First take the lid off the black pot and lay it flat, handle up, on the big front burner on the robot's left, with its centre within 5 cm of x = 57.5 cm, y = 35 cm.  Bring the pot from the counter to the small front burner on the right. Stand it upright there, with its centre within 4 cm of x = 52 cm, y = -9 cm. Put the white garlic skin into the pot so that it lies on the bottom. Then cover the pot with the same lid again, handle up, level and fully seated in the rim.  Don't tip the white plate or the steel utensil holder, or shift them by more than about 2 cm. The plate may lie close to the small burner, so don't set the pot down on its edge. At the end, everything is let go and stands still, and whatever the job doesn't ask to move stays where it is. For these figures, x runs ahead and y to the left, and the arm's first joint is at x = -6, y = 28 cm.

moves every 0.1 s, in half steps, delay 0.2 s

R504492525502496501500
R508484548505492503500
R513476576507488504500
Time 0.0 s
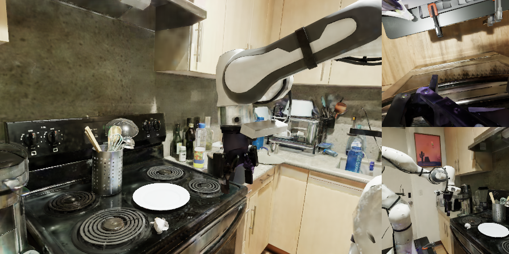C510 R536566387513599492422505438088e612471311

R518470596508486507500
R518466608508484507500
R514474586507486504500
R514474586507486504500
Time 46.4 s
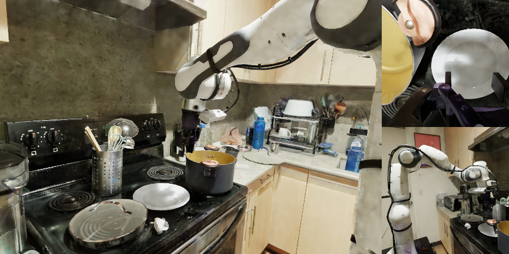C510 R497562447493599509450504413057e574467350

R474498415496464491500
R473510417498466492507
R475520418498466492507
R476530423497468494505
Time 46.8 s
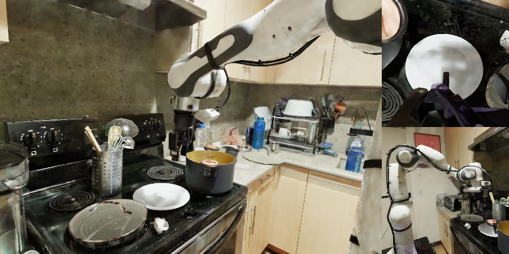C510 R493562435495600505463503407064e576466347

R478544428497472494505
R479554434498474495505
R478560440498478495500
R475560450499480497505
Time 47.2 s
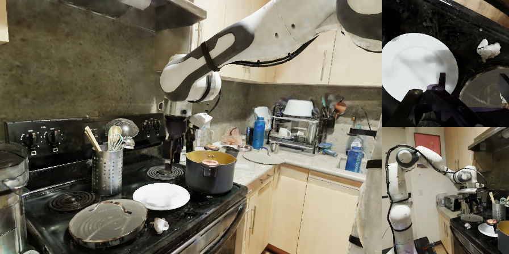C510 R489568422498600501476501403074e576466345

R476556461501482498505
R475550475502484501500
R476544485502486501500
R478538490502488501500
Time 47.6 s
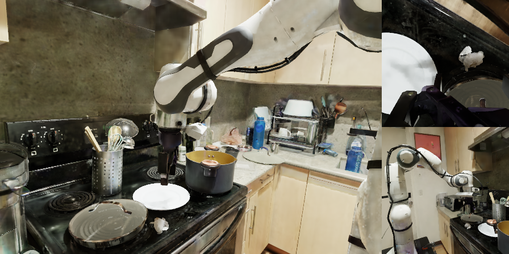C510 R487575413500600500483500401079e575466344

R480528498502492501500
R479524500504492502500
R480522503503492504500
R480524503503492504500
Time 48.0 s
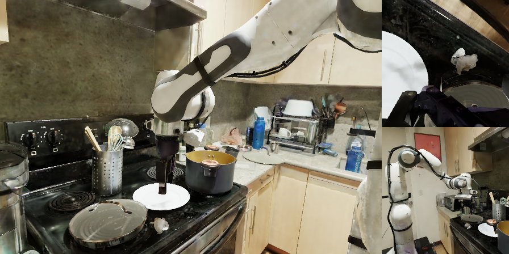C510 R486579410501600499486499401079e574466344

R480524503502492501500
R479524500502492501500
R478522502501494503500
R478518506501494503500
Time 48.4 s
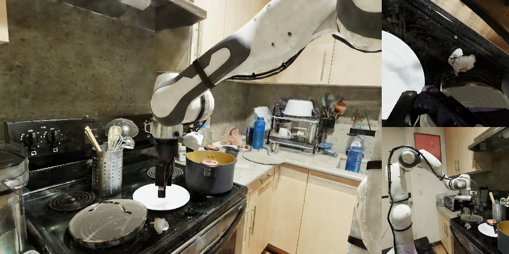C510 R486581408501600499488499401079e573466344

R481514510
R483512511
R483510511
R482510513
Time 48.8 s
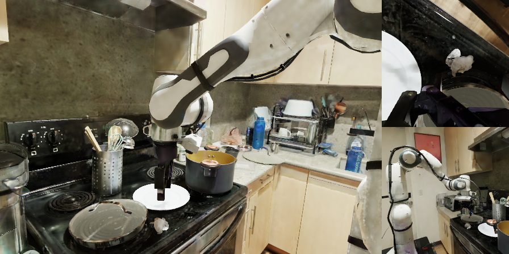C510 R486582408502600499489499401079e573467344

R484510509
R487506507
R490502506
R494498506
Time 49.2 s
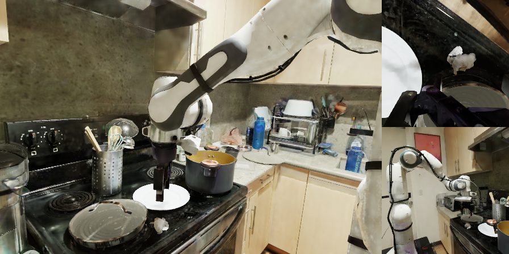C510 R484584408500600500491500400079e572467345

R497496505
R499496502
hold
hold
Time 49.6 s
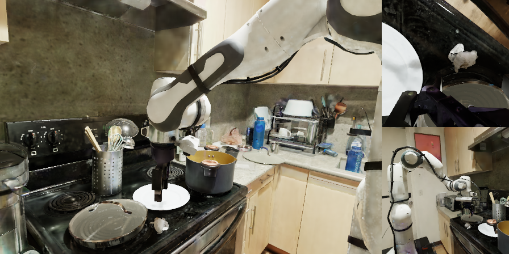C510 R483583409500600500491500400079e571467346

R504500497
R504500497
R504500497
R504500497
R504500497
R504500497
R504500497
R505520498
R505542498
R507570499
R505592503
R502576505
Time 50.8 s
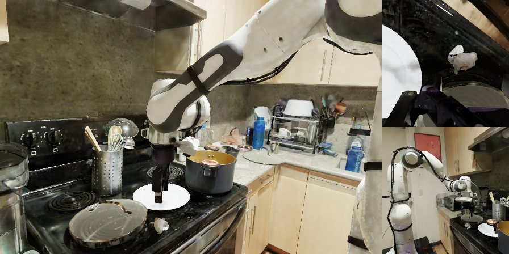C510 R484587409501600499491499400079e569468347

R501568507
R499558506
R497556505504500505500
R497558505
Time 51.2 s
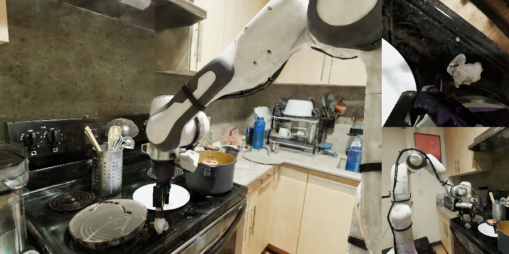C510 R485598409502600498491498400079e565469350

R498558504
R498556504
R497538505
R497522505
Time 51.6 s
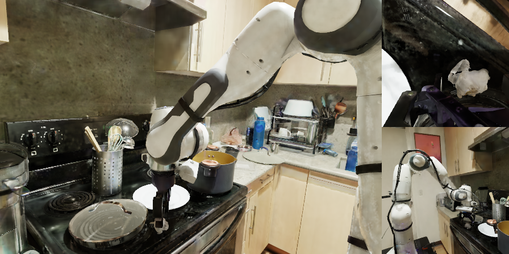C510 R485607409502600499491499400079e561471352

R495508504503500504460
R495500504503500504460
R495498504503500504460
R498500504503500504460
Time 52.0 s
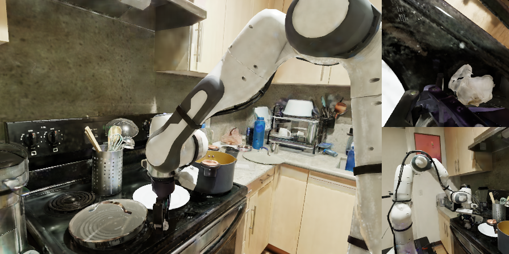C510 R485609409502600499491499400065e559472353

R499500502501500503460
R503502499501500503460
R504502497500500500460
R504500497500498500460
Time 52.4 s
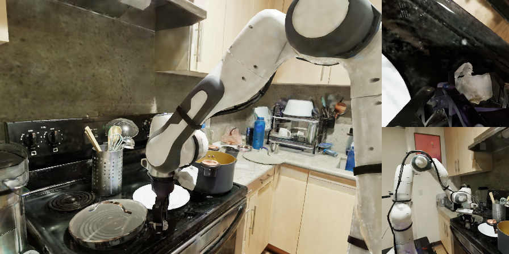C510 R484609410500600500490500400049e559472353

R504500497
R504500497
R504500497
R504500497
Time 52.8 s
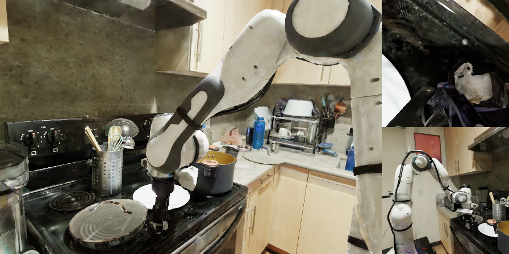C510 R484609410500600500491500400049e559472353

R504500497
R504500497
hold
hold
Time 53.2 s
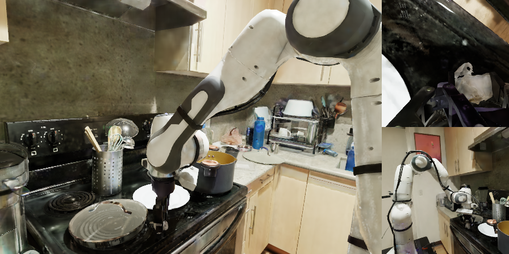C510 R484609409500600500491500400049e560472353

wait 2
R500478500
R500458500
R500420500
R502388501
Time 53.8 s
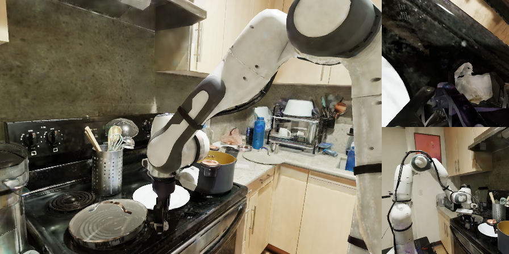C510 R484608409500600500491500400049e561471352

R502366501
R501356503
R501378503
R500404504
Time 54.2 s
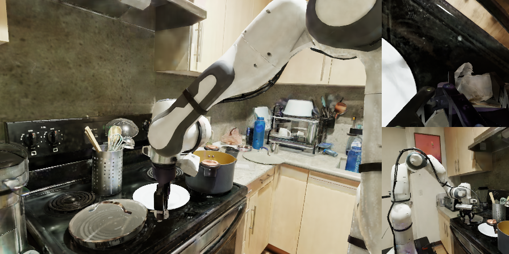C510 R484593409499600500491500400049e567468348

R502442505
R501470507
R499488506
R498492508
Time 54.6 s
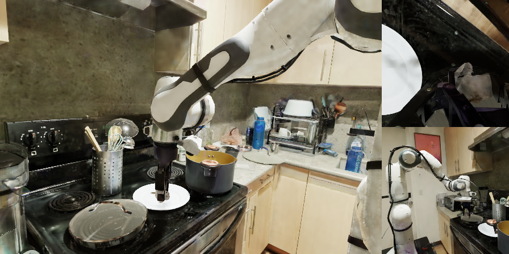C510 R485582408498600500492500400049e573466344

R498492508
R495492509
R493494508
R494500506
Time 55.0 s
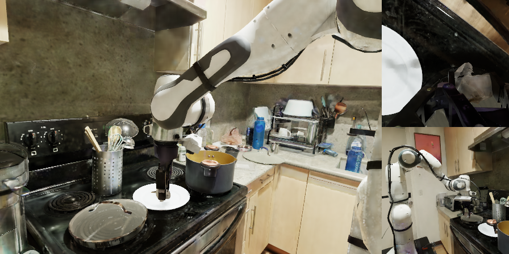C510 R485581409500600500492500400049e573466344

R495504504
R497506501
R498504499
hold
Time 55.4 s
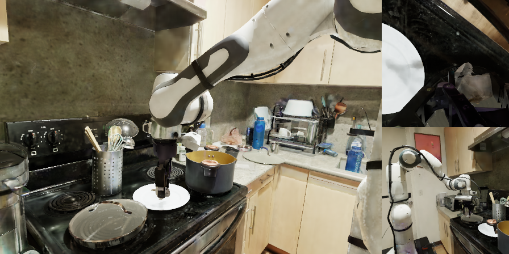C510 R484581409500600500491500400049e573467344

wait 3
R508478514
R514460528
R527426554
R537400573
